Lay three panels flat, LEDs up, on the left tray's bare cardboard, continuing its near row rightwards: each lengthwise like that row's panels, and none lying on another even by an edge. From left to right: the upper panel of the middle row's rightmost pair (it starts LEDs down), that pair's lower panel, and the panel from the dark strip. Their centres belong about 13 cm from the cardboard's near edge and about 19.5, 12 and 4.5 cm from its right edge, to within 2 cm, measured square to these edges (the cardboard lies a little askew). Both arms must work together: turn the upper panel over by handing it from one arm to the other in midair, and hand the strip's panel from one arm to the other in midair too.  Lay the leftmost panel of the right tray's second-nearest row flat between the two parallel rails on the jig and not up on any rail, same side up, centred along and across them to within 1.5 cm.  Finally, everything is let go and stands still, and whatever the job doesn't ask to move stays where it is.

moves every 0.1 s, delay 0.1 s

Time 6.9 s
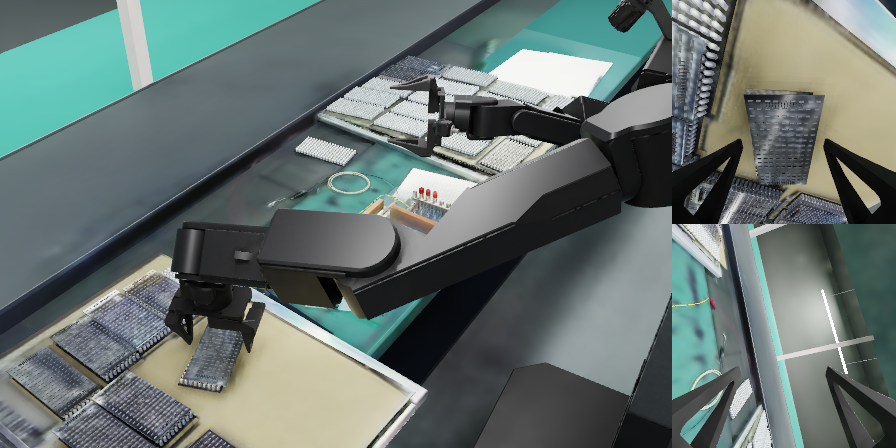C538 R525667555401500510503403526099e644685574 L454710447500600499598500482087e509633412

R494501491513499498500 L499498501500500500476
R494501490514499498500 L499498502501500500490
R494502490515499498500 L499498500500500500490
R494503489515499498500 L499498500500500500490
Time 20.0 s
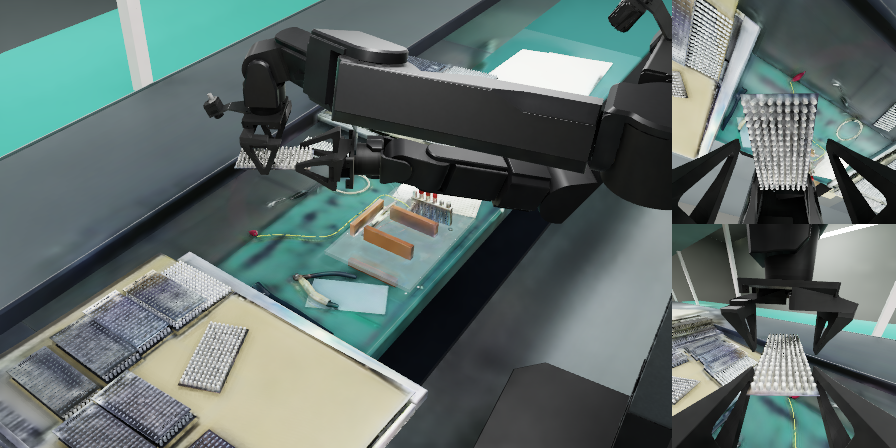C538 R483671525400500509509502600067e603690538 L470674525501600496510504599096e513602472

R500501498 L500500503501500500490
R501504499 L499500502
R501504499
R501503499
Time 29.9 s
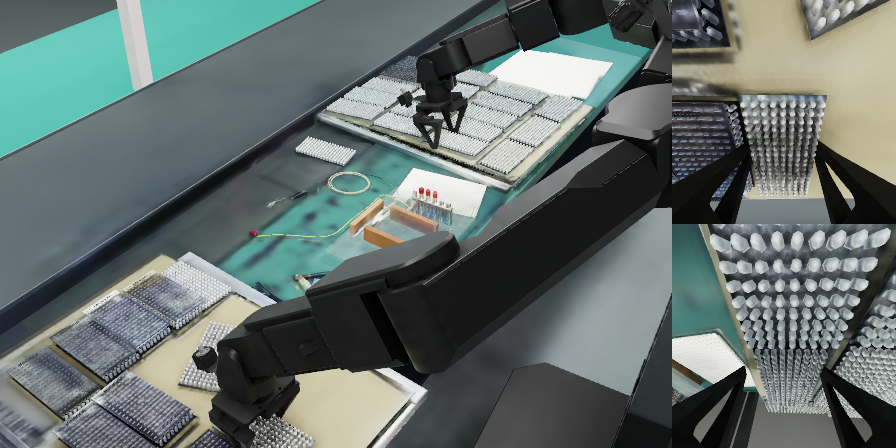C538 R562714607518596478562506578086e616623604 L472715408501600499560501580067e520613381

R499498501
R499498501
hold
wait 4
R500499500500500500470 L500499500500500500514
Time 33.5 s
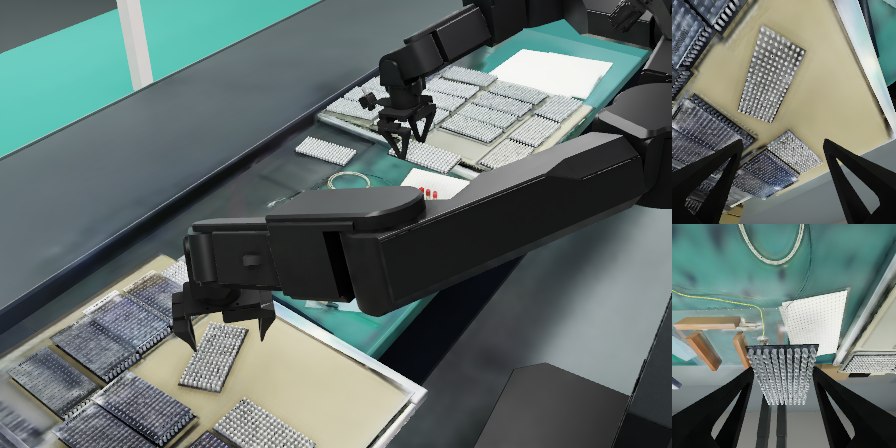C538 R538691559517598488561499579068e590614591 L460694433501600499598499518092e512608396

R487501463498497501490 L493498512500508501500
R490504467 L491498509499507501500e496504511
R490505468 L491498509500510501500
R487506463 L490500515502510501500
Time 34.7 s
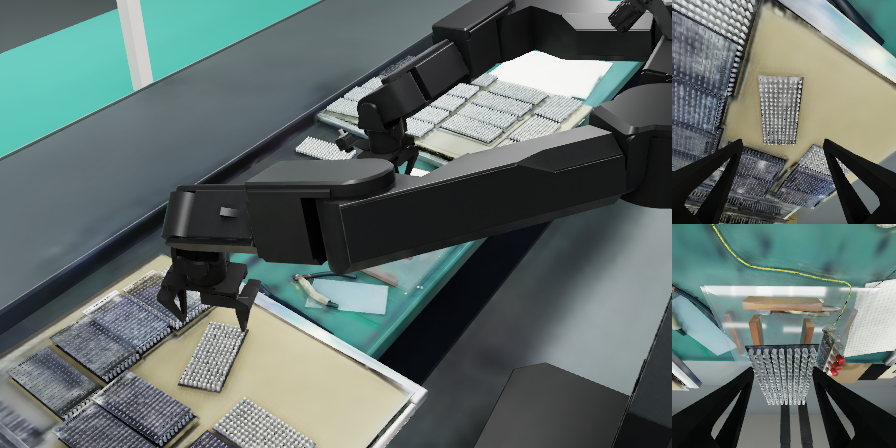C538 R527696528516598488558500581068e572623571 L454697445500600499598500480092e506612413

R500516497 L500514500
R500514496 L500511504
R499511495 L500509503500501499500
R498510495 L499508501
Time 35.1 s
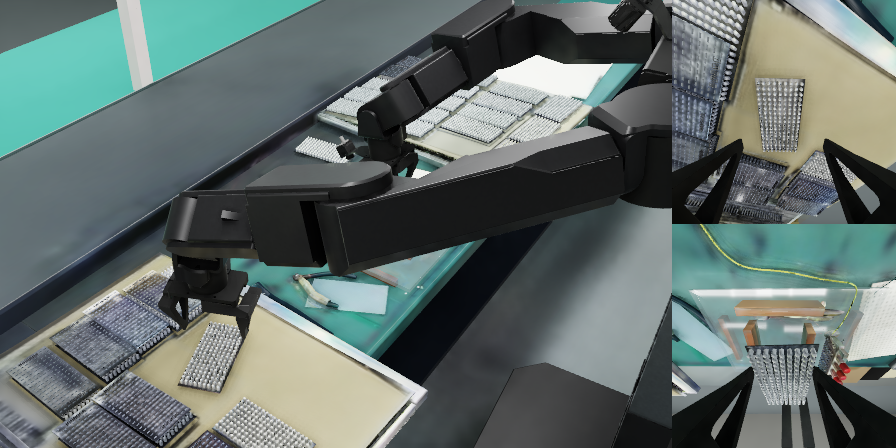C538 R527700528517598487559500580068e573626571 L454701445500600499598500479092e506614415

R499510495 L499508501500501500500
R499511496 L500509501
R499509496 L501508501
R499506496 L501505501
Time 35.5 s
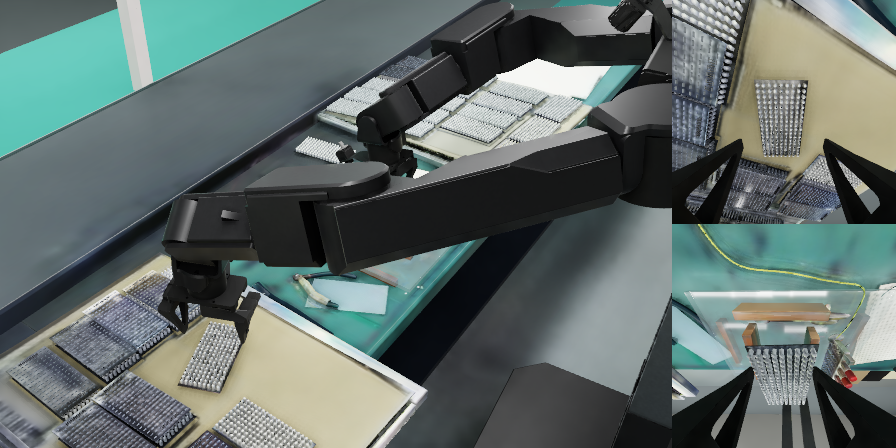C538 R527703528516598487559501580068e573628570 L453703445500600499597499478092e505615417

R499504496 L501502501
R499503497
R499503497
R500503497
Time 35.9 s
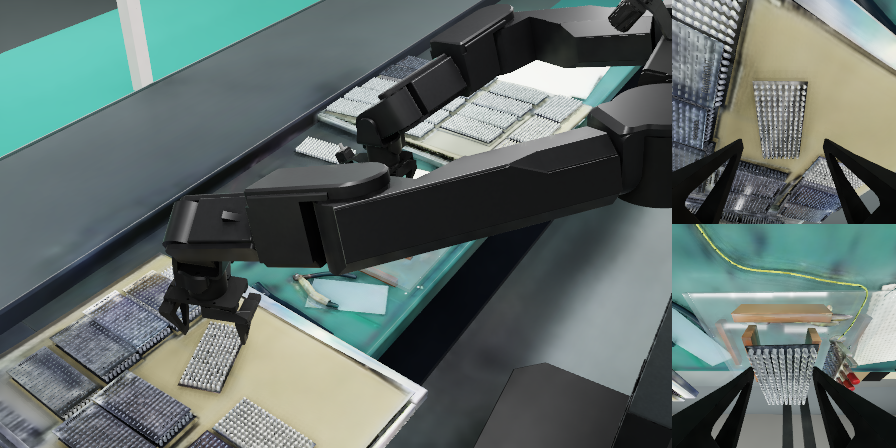C538 R526704527516598487560501580068e572629570 L453704445501600499597499477092e505615417

R500501497
hold
hold
hold
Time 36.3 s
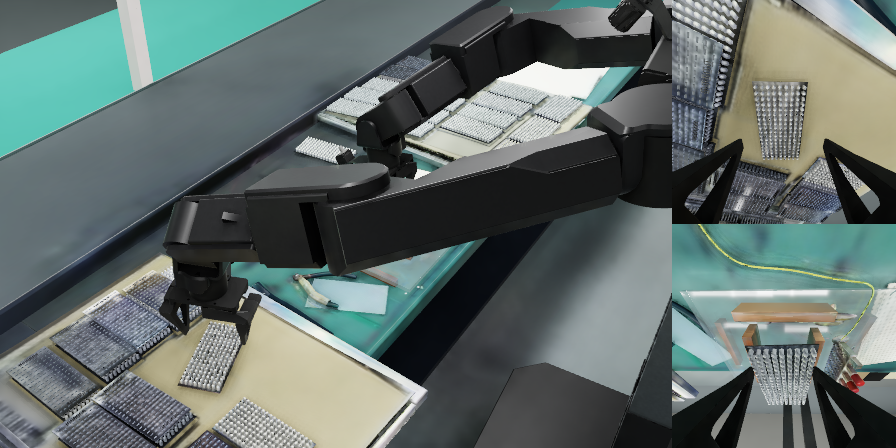C538 R527704527517598487560501580068e572629570 L453704445501600499597499478092e505616417

hold
R499501500 L499509501
R499502501501501500490 L498515502500501500500
R499502501 L499517503
L499509502
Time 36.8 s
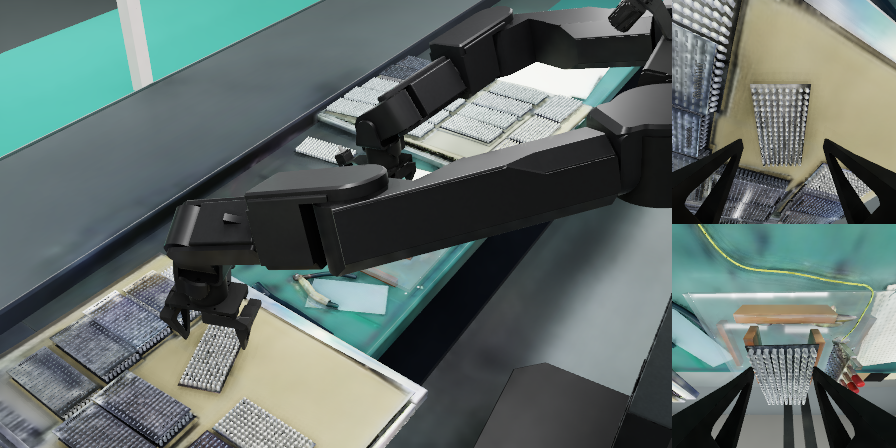C538 R526704527516598487560501580068e572630569 L453707446501600500597499476092e505617419

R501502501499502499490 L497507499
R501503501 L497508497
R501503502 L499510498
R500502502500502499490 L500507499
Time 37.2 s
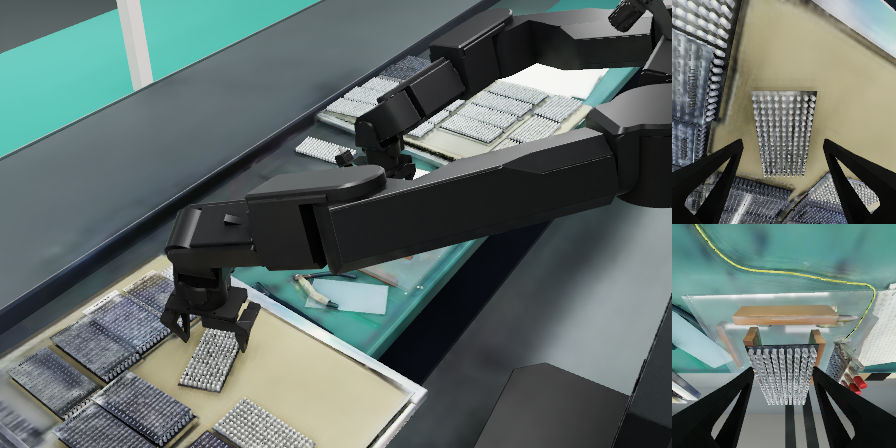C538 R526705527516598486561501579068e572630569 L453710447501600500597500477092e505619422

R500501502 L499506498
R500502501499502499490 L499507497
R500502500499502500490 L500509497
R500502500 L500507497
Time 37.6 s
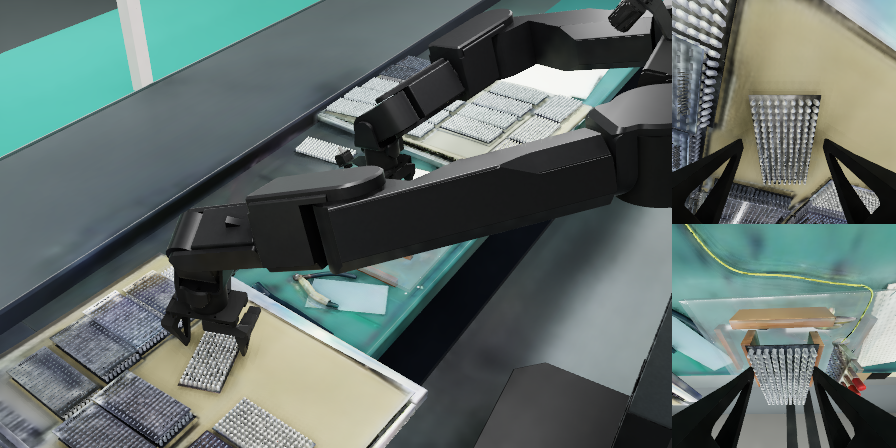C538 R526706527516598486563500578068e572631569 L453713447500600500597500477092e505621424

L500504497
L499501498
L500501498
L500501498
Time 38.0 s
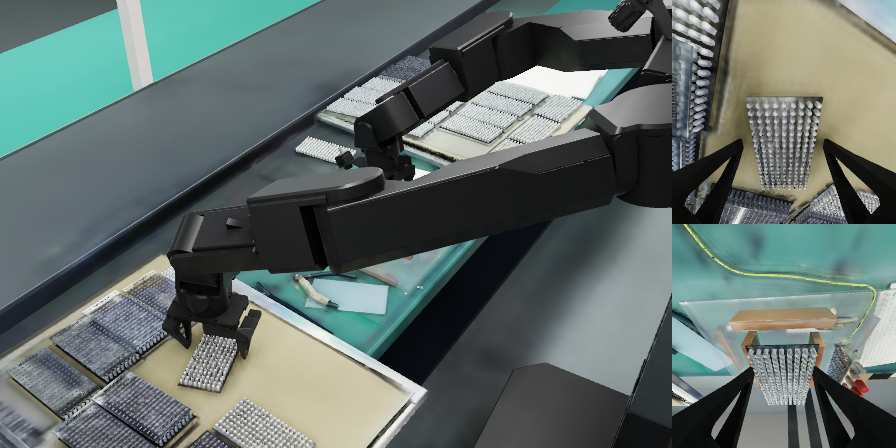C538 R525706527516598486563501578068e572631569 L453714447501600500597500477092e505622425

L500501498
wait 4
R501499502
R501498504
R501498503
R500498501
R500498500
R500498500
R500498501
R500498500
hold
R500498502500501500490
R500498504
R500498504
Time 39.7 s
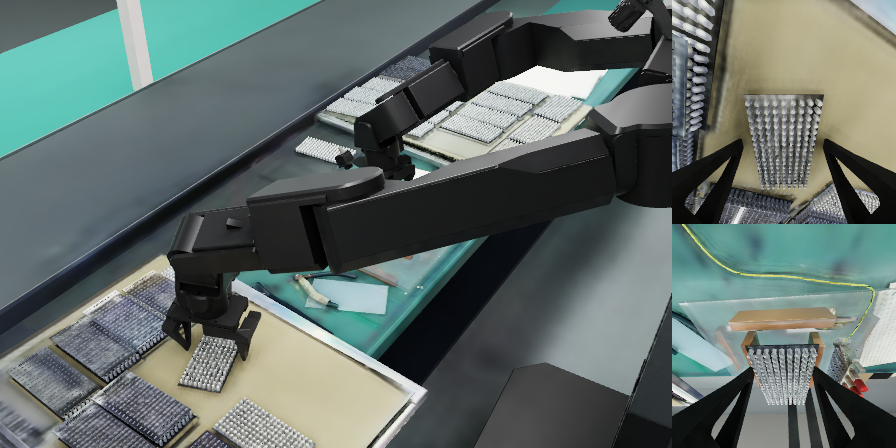C538 R525706527516598486564501577068e572631569 L453714447500600499597499477092e505622425

R500499504
R500499504
R500498503
R500498503
R500499503
R500499502
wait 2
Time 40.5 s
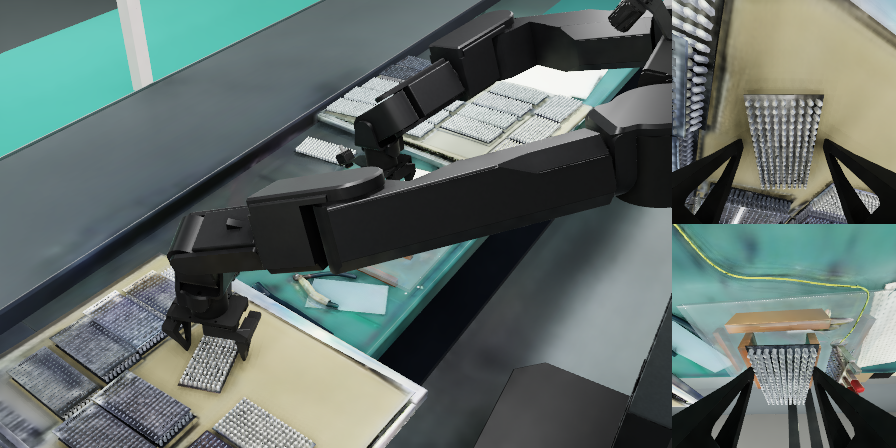C538 R526706528516598486564500577068e573631570 L453714447500600499597499477092e505622425

hold
R499501498
R498504497
R498505496
R499507496
R499510498
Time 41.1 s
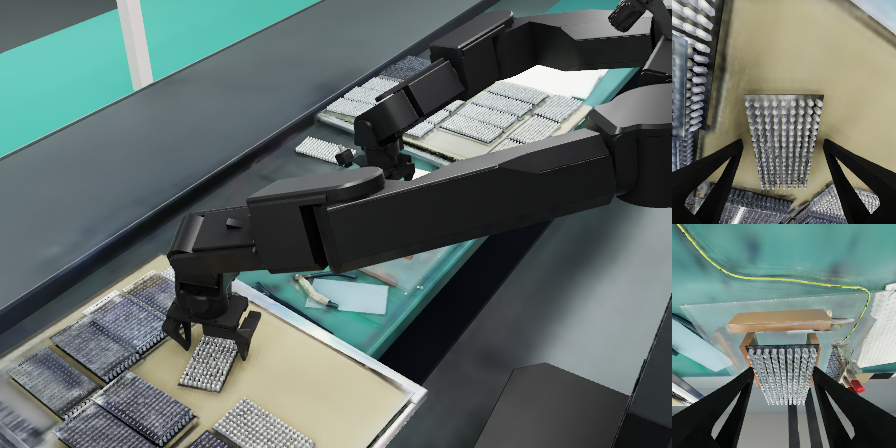C538 R525706528516598486564501577068e573631570 L453714447500600499597499477092e505622425

R499509499
R501509498
R501507497
R501506497
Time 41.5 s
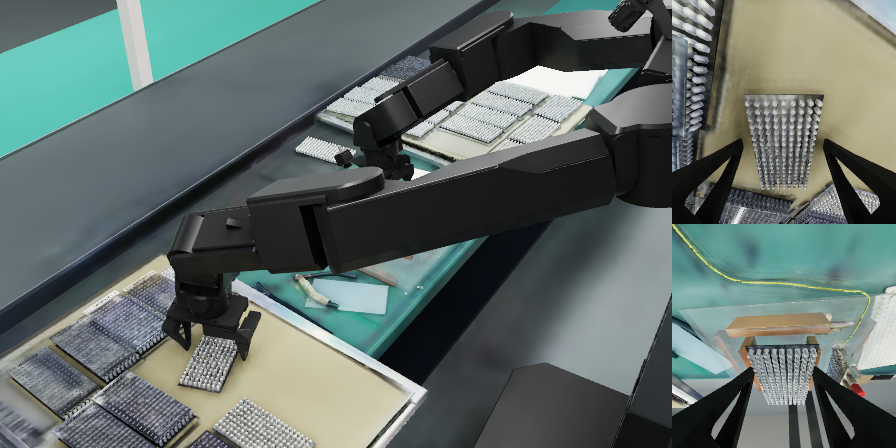C538 R525707529515598486564501577068e573632570 L453714447500600499597499477092e505622425

R501506497
R501506497
R501505496
R500503497
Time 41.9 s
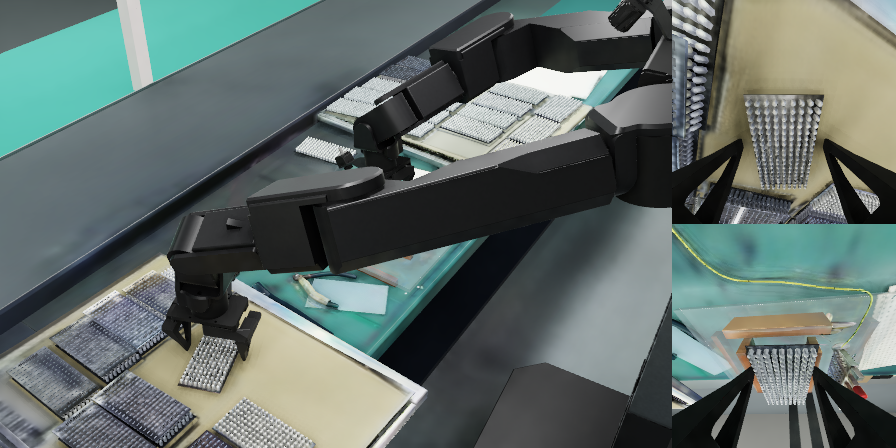C538 R525708529516598485565501576068e573632569 L453714447500600499597499477092e505622425

R499501498
hold
hold
hold
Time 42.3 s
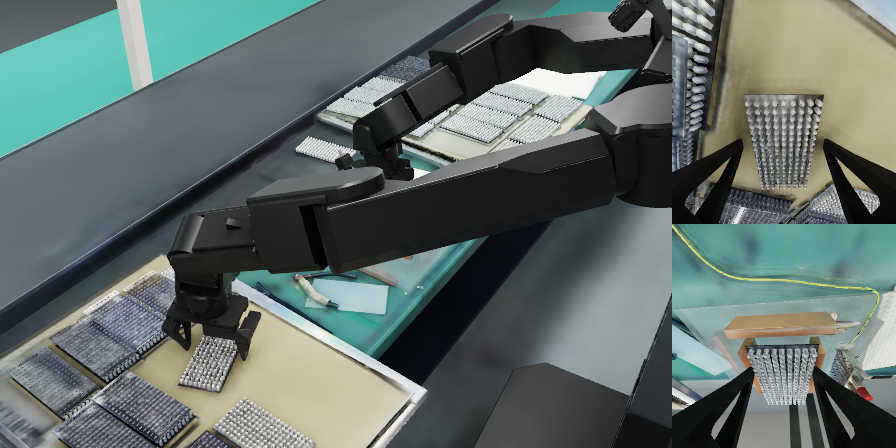C538 R525708528516598485565501576068e573633569 L453714447500600499597499477092e505622425

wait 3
R500499500500500500514 L500500500500501500464
R500499500500500500508 L500501500500501500464
R500499500500500500505 L499500499499500500476
L499500500500500500490
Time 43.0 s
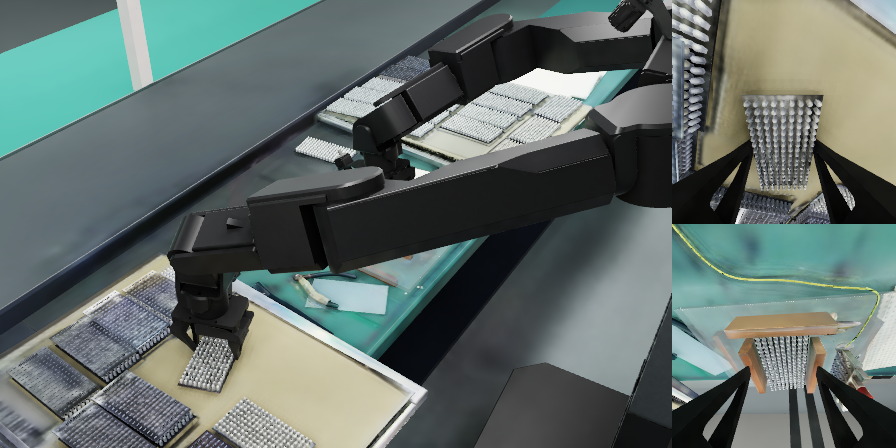C538 R525708528516598485565501576076e573633569 L453714447501600499597499476067e505622425

R498488501 L499500500500500500490
R497477502 L500500499500500500490
R491464509502498503518 L500485499
R487457516503496505518 L500471500
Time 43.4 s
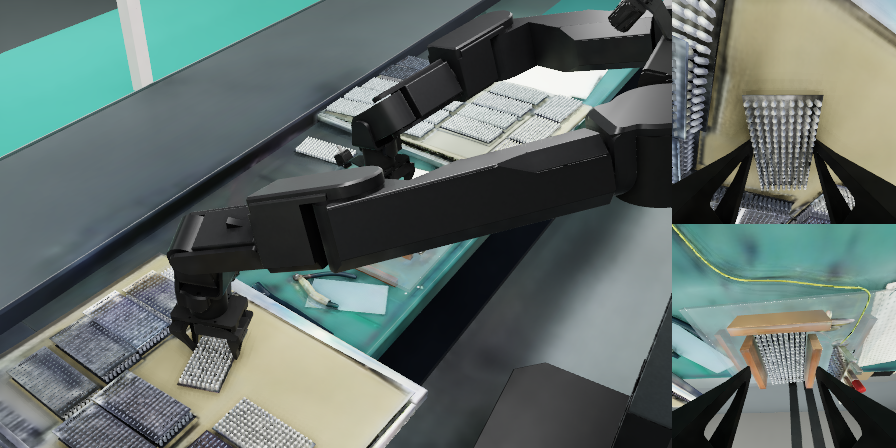C538 R524704529516598486565500576078e572630569 L453714447501600498597499476067e505621425

R488469524505494507512 L502459499502497501490
R489485530506494508500 L501454496503493502490
R495496531505496506500 L505464494503495501490
R495497534506496507500 L510478494502491500490
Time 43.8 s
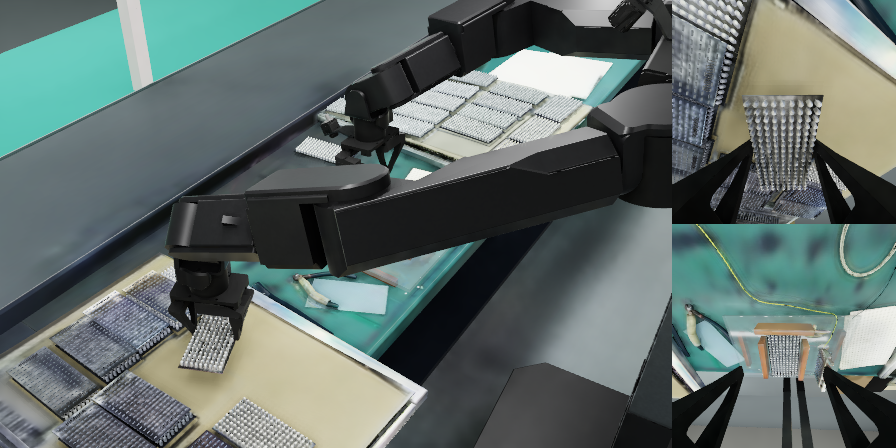C538 R518694535507599491559503581093e572620572 L454702445501600498599499483067e506615415

R490494537508494510500 L515484494502486500490
R494493528505497507500 L513490493501492500490
R496496530505498507500e513500516 L514493490501492500490
R495499533506495509500 L514495491500487501490
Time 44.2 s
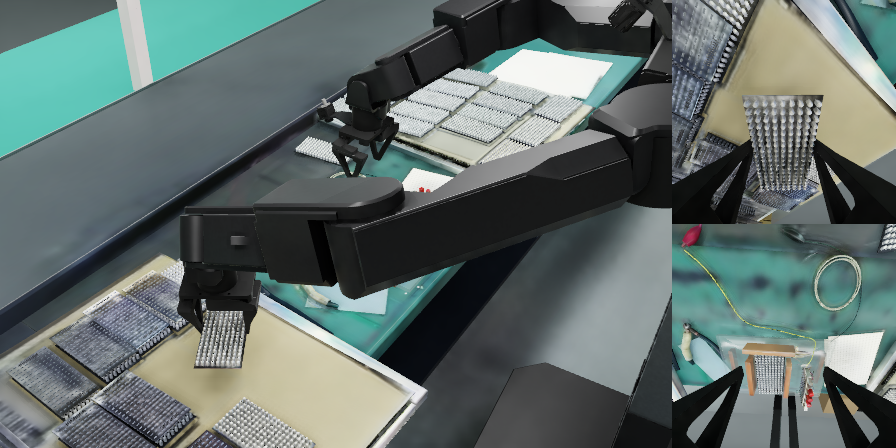C538 R513692546496600500553502585093e576618576 L458697442501600499600499501067e509612404

R500501526504497506500 L516496497502492500490
R503505529504499506500 L516498491501492500490
R501507530505497509500 L516499491501487500490
R505508527503498506500 L517499493501491499490e511503477
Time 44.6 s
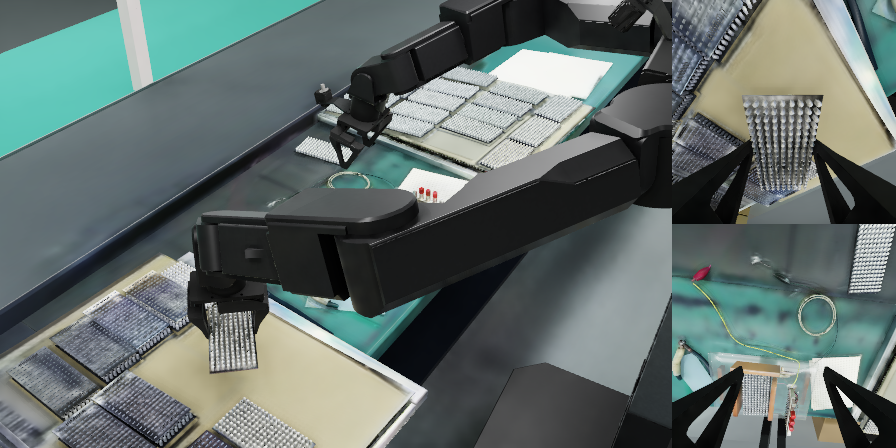C538 R509692557483598508549501587093e580619581 L462696440499600499598501518067e512611397

R509510533503500506500 L517500490501491499490e511504478
R504509533505499509500 L515499493502488500490
R508510529503499506500 L515497494502490499490
R510512531503500506500e525517518 L515498492501490500490
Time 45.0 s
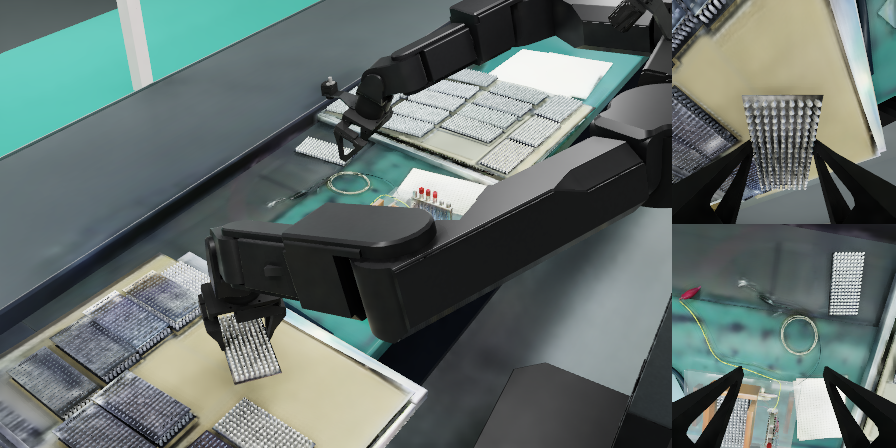C538 R510695569472595514547500588093e586622587 L467697436500600498594501534067e515612389

R508511533504500509500e527519518 L516498493501487500490
R511513527501501507500 L516497493502490499490
R513514530502501506500 L516498492502490500490
R508510532504500509500 L516498492502487500490
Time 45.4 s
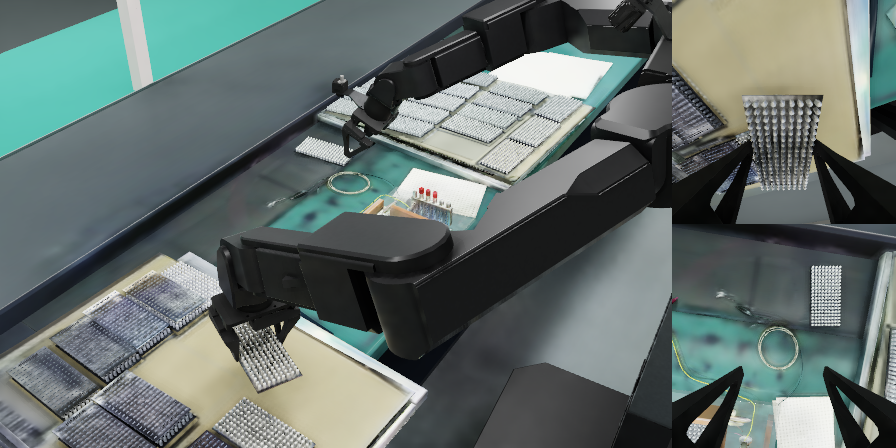C538 R511700580462590520546500589093e594628592 L471697432500600498587501550067e519612383

R509509529503502507500 L516498493502491500490
R513513533503503506500 L515498493501490500490
R509512535504501509500 L515498493501487500490
R510512536503502507500 L515498494502490500490
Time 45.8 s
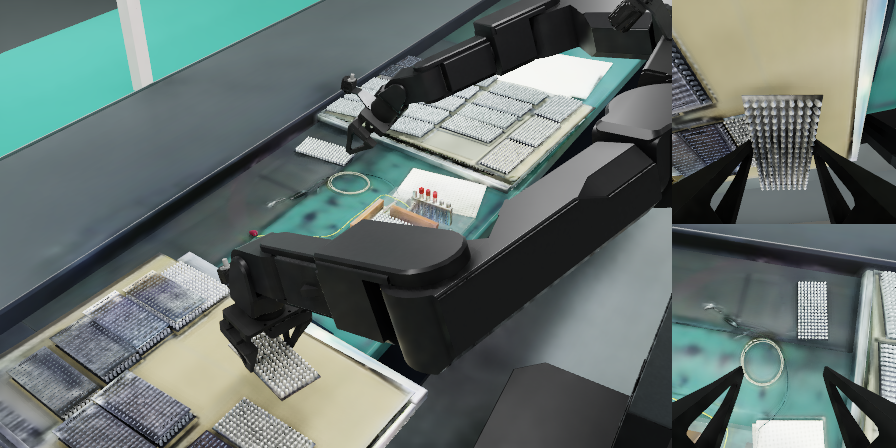C538 R512703589450583523544501590093e601632596 L476697429500600498576501565067e522611379

R509517538503504504500 L515504493502491500490
R502516533503503504500e510516500 L513508493501490500490
R499516528502503503500e506516498 L514509493501491499490
R502514521500504502500 L510506496501494500490
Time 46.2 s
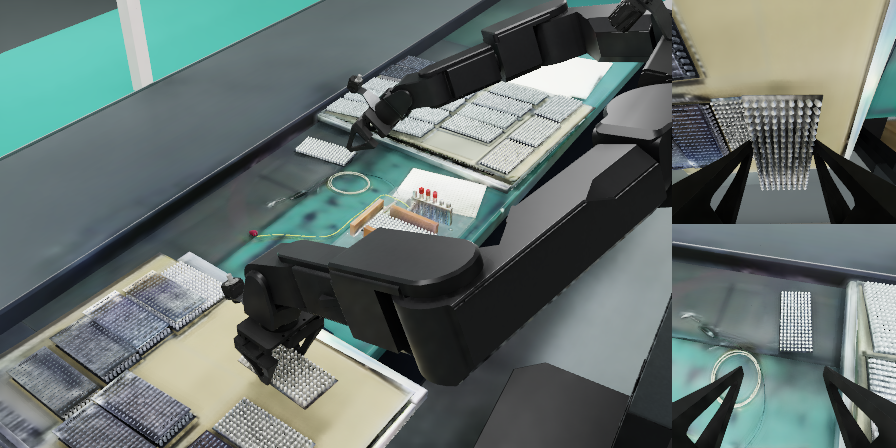C538 R512708600443578527544501590093e606637597 L481700426500600499566501576067e524611376

R501511516501503501500 L506507497501497500490
R496505508 L504509499
R495506504 L503510499
R496506502 L502509499
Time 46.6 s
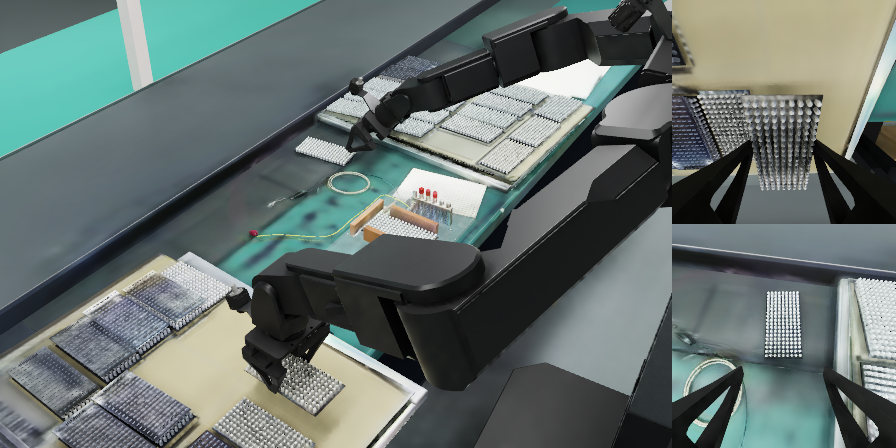C538 R512712605443577530546500589093e606640596 L483703425500600500562500578067e525612375

R497506503 L501508498500498500490
R498506505 L501508499
R498505505 L501509501
R498505504 L501509500
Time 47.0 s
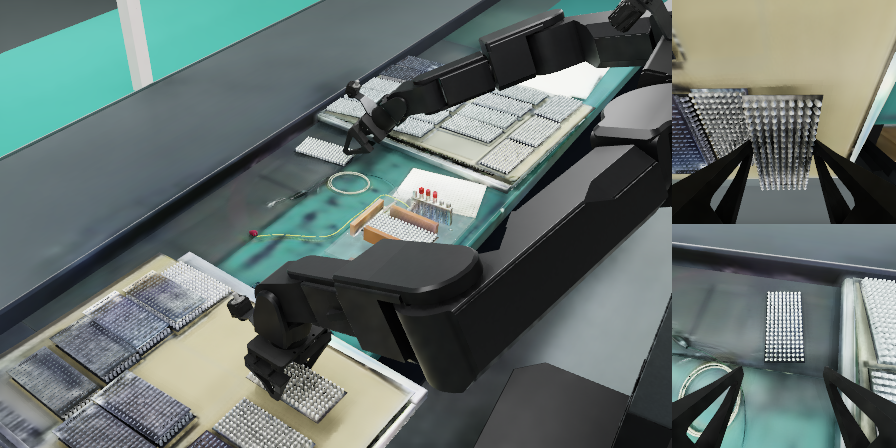C538 R510714605443577530546500589093e604641595 L483706424500600500561501579067e524613376

R499503503 L500505500
R500502501 L500502500
hold
hold
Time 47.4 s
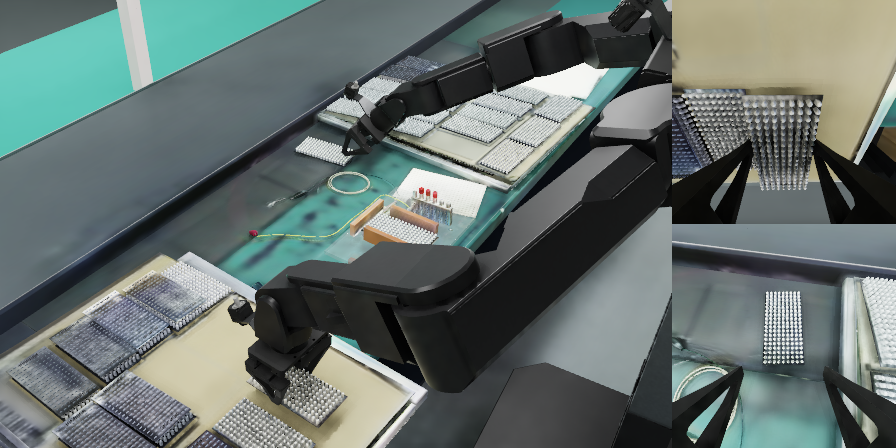C538 R510715606443577530547500588093e603641594 L483708424500600499561501579067e524614376

hold
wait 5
R495508503 L501507500
R491514506 L501513501500500498490
R491517506 L502516500
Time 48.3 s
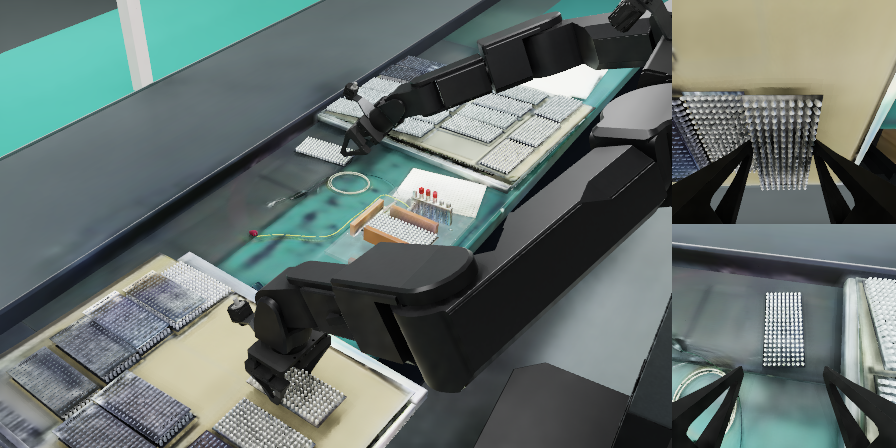C538 R509716607442576529546501589093e603642593 L483709425500600500561500579067e523614377

R494514506500500499500 L500512499
R496510507 L500508498
R497507508 L500507498
R497507505 L501506499
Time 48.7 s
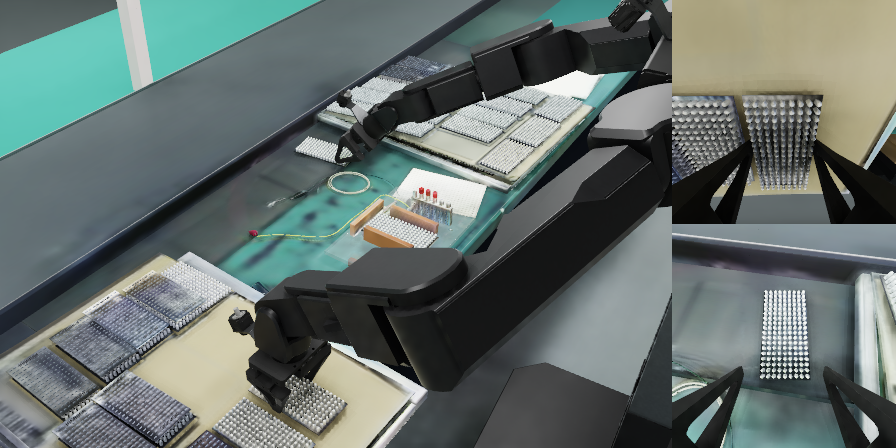C538 R506721608443577529546501589093e598644590 L483713425501600500561499579067e522616379

R496507502 L501504500
R497507501
R497507502
R498506502
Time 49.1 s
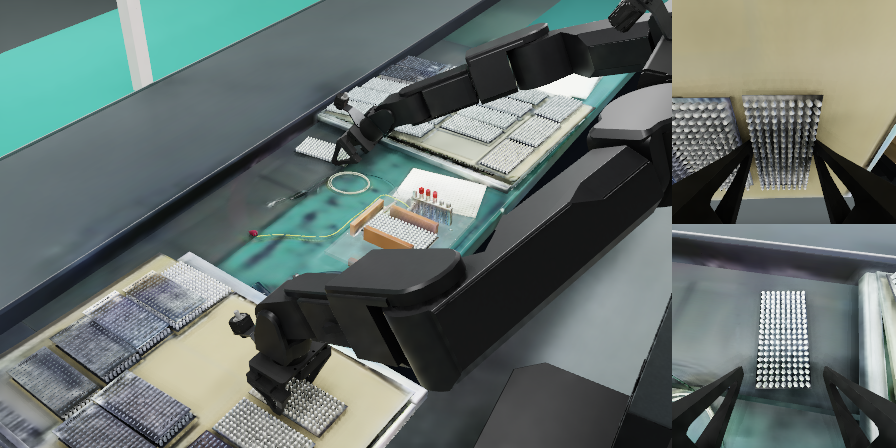C538 R504723609443577529546501589093e596645588 L483714425501600500561499579067e522617379

R499504502
hold
hold
hold
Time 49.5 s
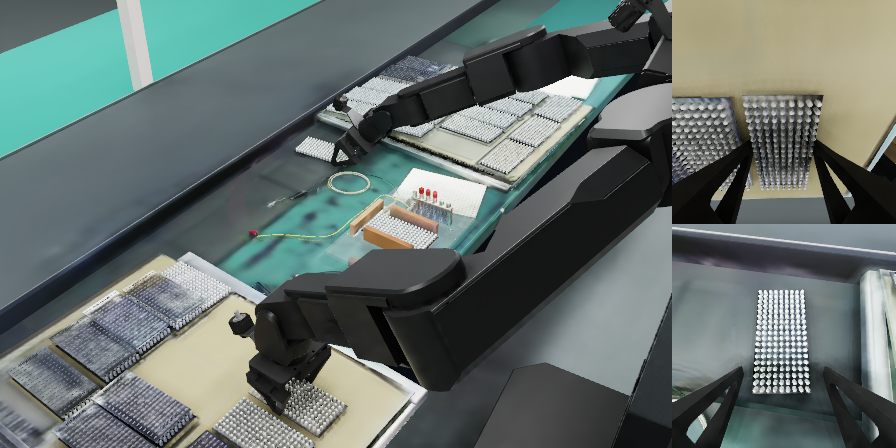C538 R504724610443577529546501589093e595645586 L483714425501600500561499579067e522617379

hold
hold
R499501499500500500463 L500500499500500500514
R499501500500500500463 L500499499500500500507
R500501500500500500475 L500499499500500500505
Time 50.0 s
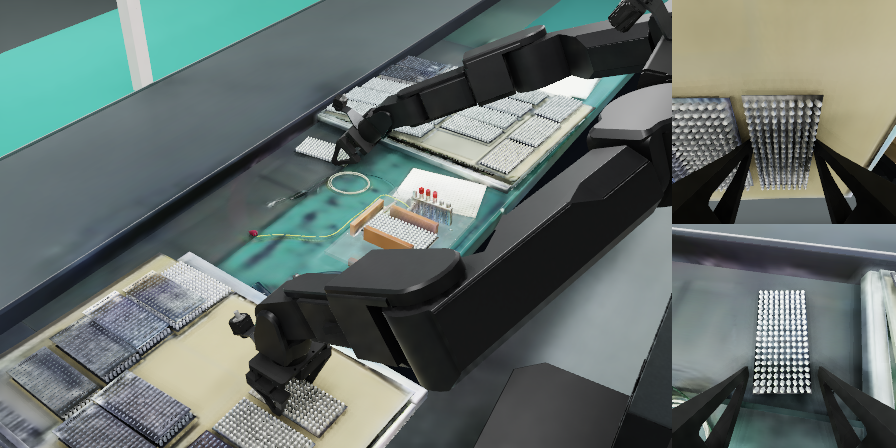C538 R503725610443577529546501589074e595646586 L483715425502600500561499579072e522617379

R501501501500500500489
R501501501500500500489 L500487501
R501500501500500500489 L500476501
L496464508501500501526
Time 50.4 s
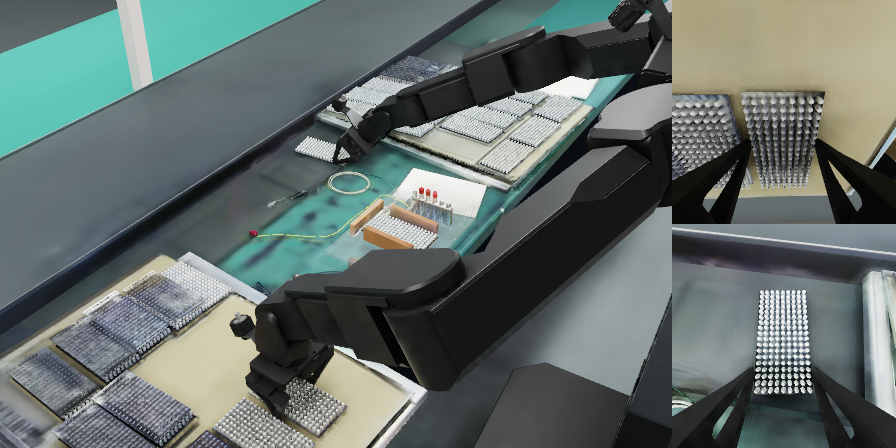C538 R503725609443577529546501589067e594646586 L484714424503600498561499579074e522616379

L494458511502500502526
R497495504 L492457518502500503516
R493491506 L493458521502500502500
R491487507 L493463520503501502500
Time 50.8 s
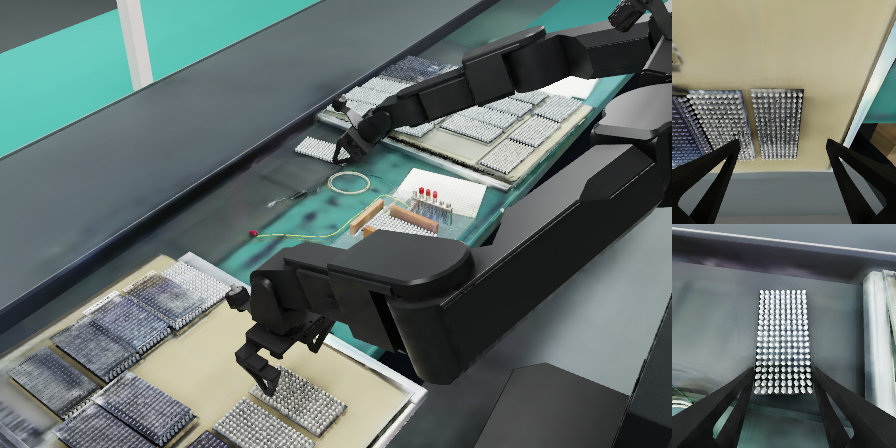C538 R503725610443577528546501589067e594645586 L483702428504600497560500580099e522613378

R492471506 L492464529502499502500
R493454504 L493463538501497501500
R488446488500496503490 L493469549503498501500
R489449482500496503490 L494476546503498501500
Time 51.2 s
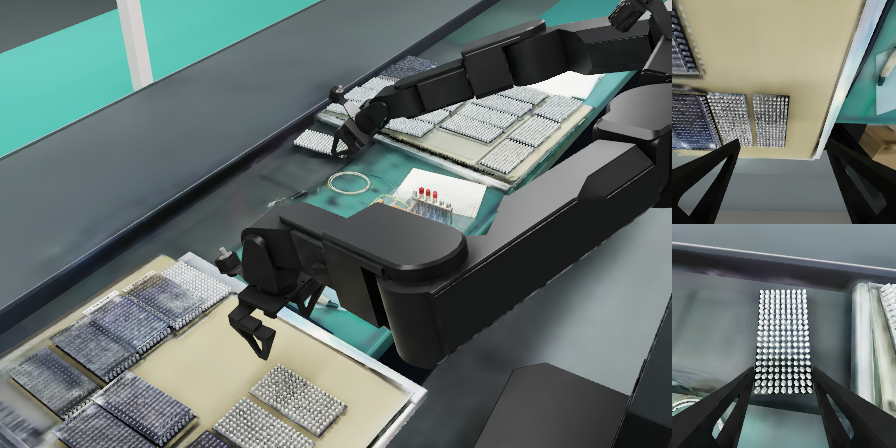C538 R502717610445578529547500588067e594642588 L481690437505600497556500583099e520610381

R492460474500495502490 L495482536501497500500
R491472463500493502490e505495505 L494483534501496500500
R491479460500493502490e502500502 L491484536501495500500
R492483458498494502490 L492486535501494500500
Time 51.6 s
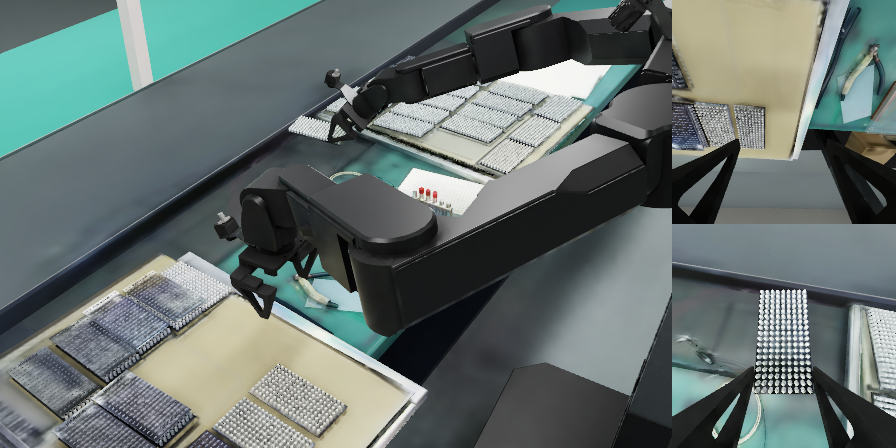C538 R500705602443578528543499590067e596637591 L480686451507600496551499586099e514611391

R495491469499495501490 L493488524501496501500
R494490468500495501490 L493487523501497500500e492487521
R495491465500496500490 L492486526501494500500e491485526
R491489451499492501490 L488485532499495502500
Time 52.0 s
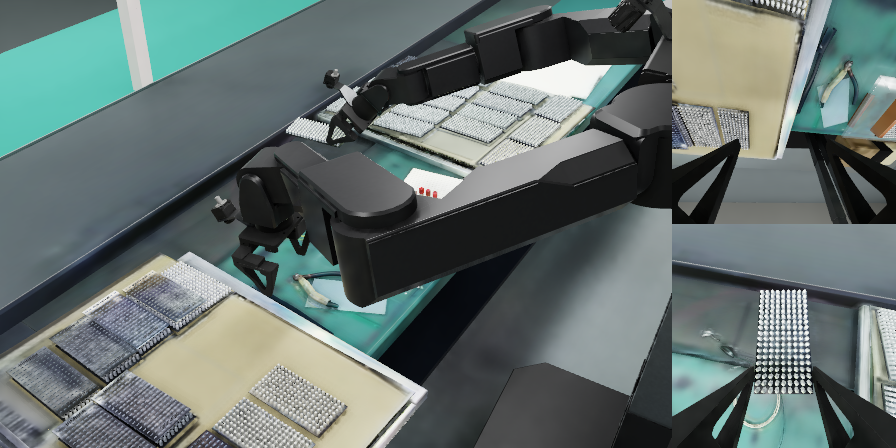C538 R500702594443578527542500591067e596637591 L479684461510599497545498589099e510610400

R490491458499492501490 L495490524
R491491460500493501490 L494491521500496500500
R494491464501495500490 L493489523500493499500e495488526
R493489454500493500490e490505490 L491486532500494500500e494485535
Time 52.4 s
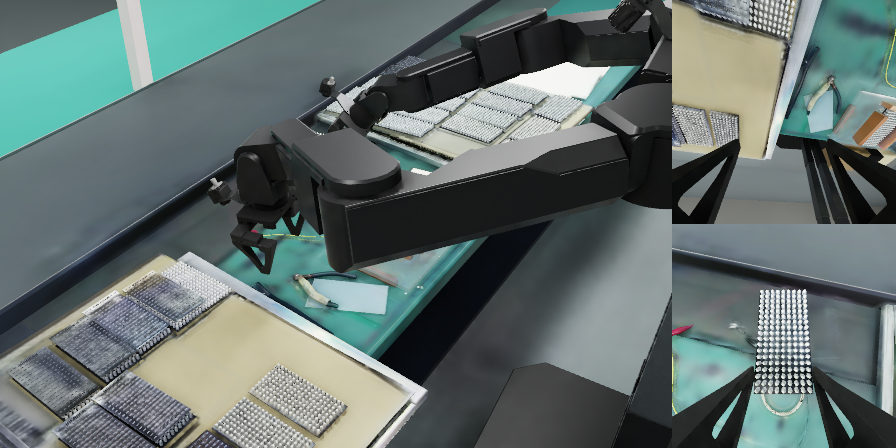C538 R498701582442578523538501593067e593638589 L478682471512599497539498592099e507608411

R492488461500493501490e492505492 L492487525
R492489460498494502490 L492489521500496501500
R495491462499495501490 L493491521500493498500
R493489455499494501490 L491490530500493499500e498489535
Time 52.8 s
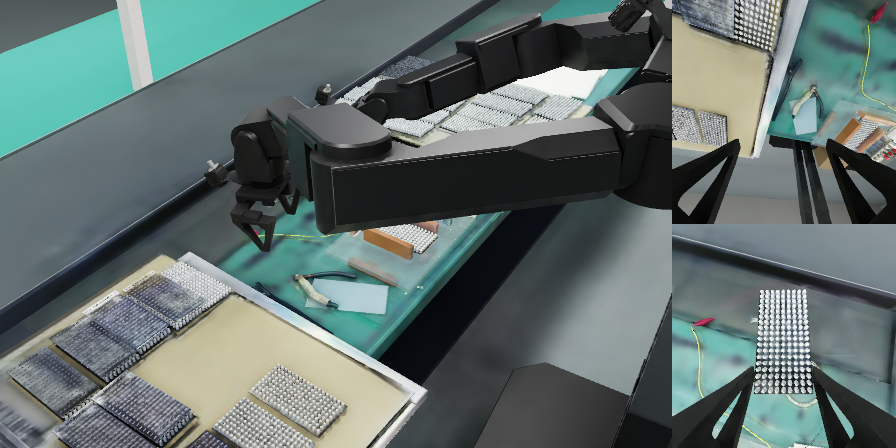C538 R496699570442579520533500594067e590639586 L476680481513599496534499594099e505604422

R493490460499494502490 L496490526501497500500e499486529
R493490461500493501490 L491487521499497502500
R495490464500494500490 L490488521500493500500
R494489456500493501490 L490489529499492500500
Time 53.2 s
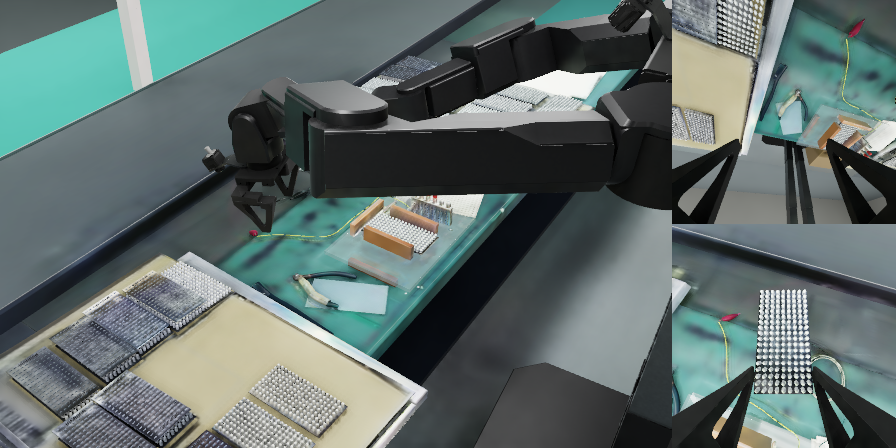C538 R495698558442580517529501596067e586639582 L475678491515599496528499596099e504602434

R493487463500494502490 L497491525500497500500
R494487464500494502490 L495490524501497500500
R494486465501495501490 L492489523501494499500
R493484457501493501490 L489487529500492499500
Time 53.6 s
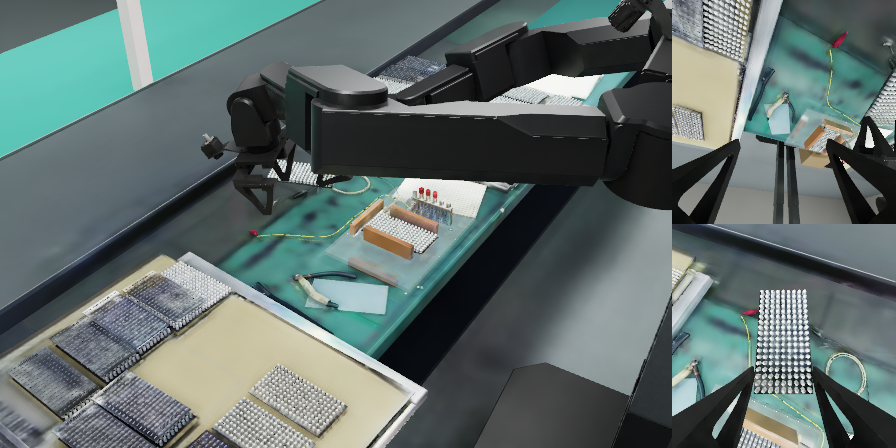C538 R494697547442580514525502597067e582640578 L474676501517598496522500597099e505602445

R492484463501493502490e488500486 L496490525500496499500e506493529
R493484465501494502490e489501486 L495497522500496500500
R495489468499496501490 L490499517500494501500
R496491463498495501490 L489500517500493500500
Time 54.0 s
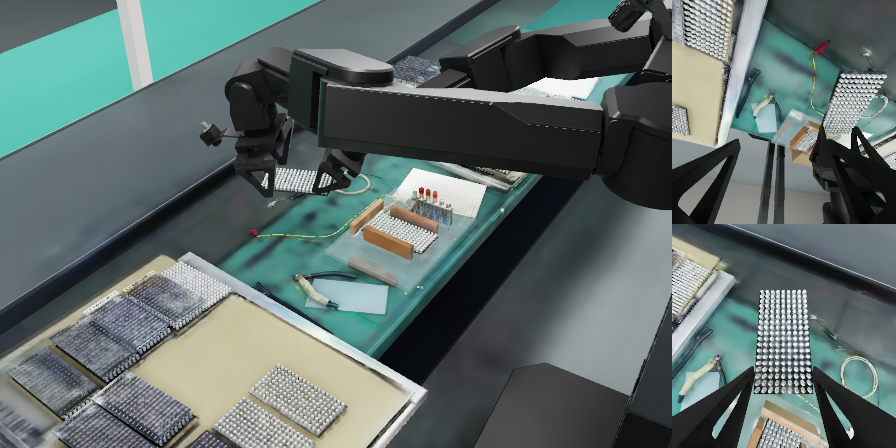C538 R492694535441580512519500598067e577640572 L473675511520598496516500599099e508602458

R495490464499495501490 L497504518500496499500
R497493480500497501490 L498503510
R497493485 L497505501
R498494487501498501490 L496507498
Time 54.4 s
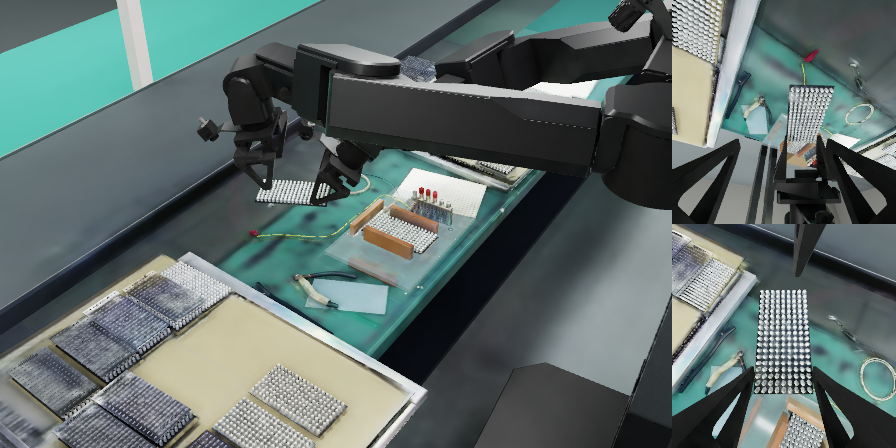C538 R491692526441580508515502599067e574640567 L472676517520598497512500599099e510604466

R497493482501497501490 L497509497
R498494483501497501490 L498508498
R497493487 L500505501
R497493490501498501490 L500504502
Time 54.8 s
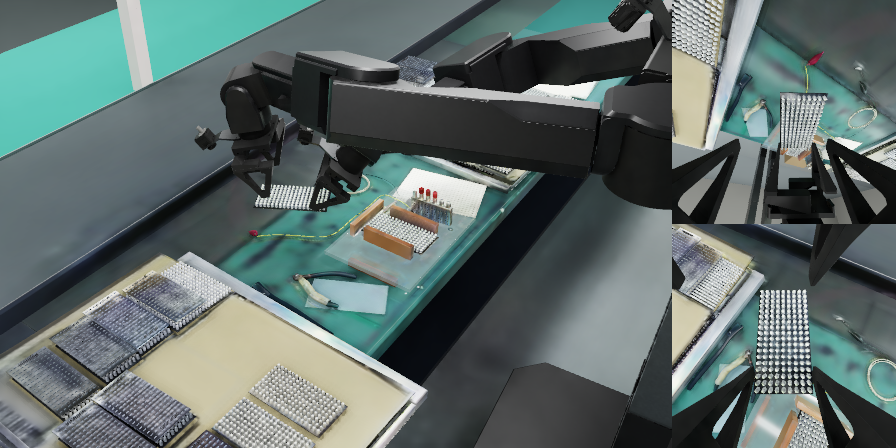C538 R490692521441580507514502599067e573640565 L471680516520598497511501599099e510606466

R497493490 L500504501
R497493490 L500504501
R496493492 L499503501
R496493495
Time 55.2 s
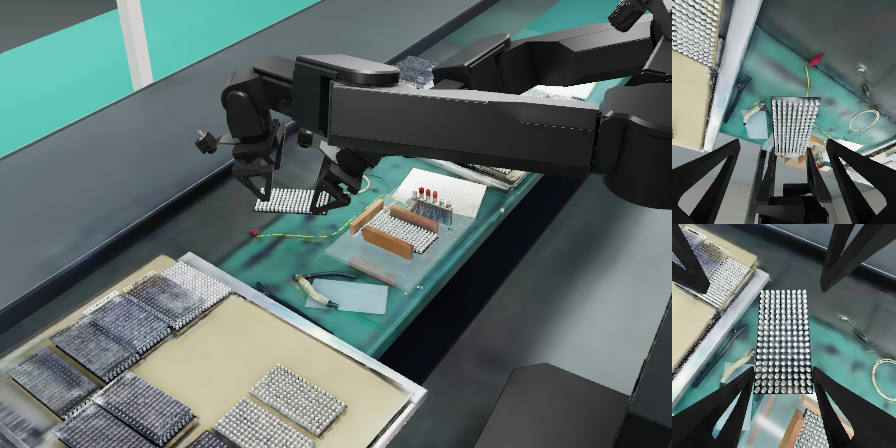C538 R490692518441581506513502599067e572640564 L471682516520598497511501599099e510607467

R497494499
R497494501 L500498500
R497494501
R497495501 L500498500
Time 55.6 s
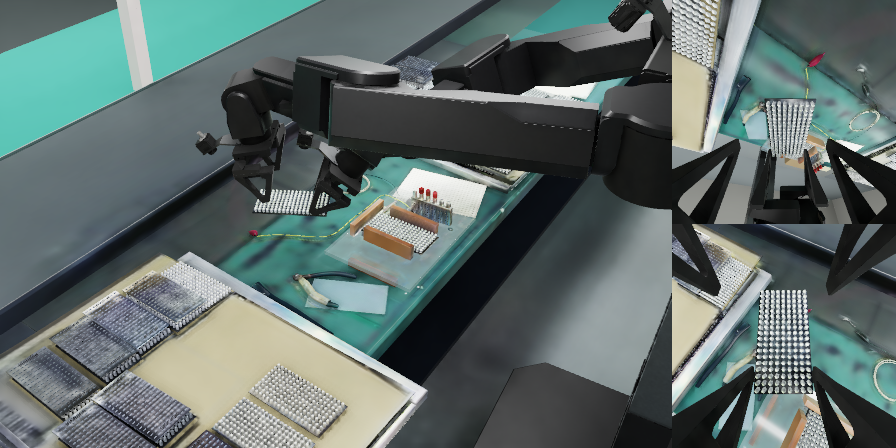C538 R490691517441580506512502599067e571640563 L471682517520598497511501599099e511608467

R498496500
hold
hold
hold
hold
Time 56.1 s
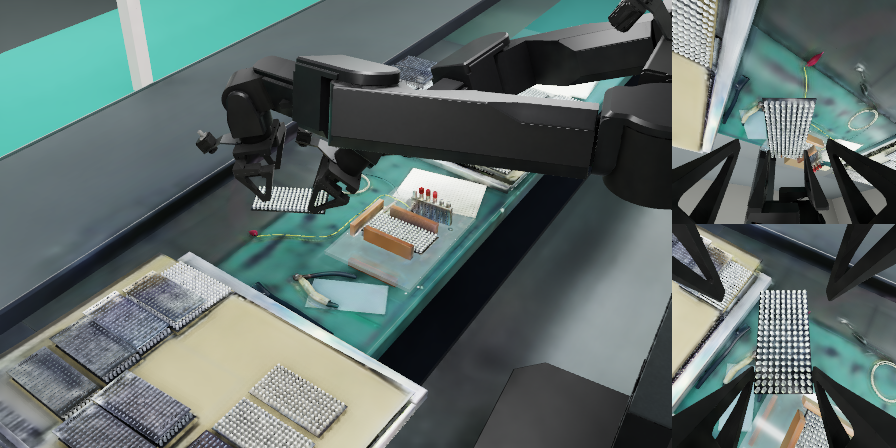C538 R490690517440580506512501599067e571639563 L471682517520598497511500599099e511608467

hold
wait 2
L498510502
L496521504
L496526503
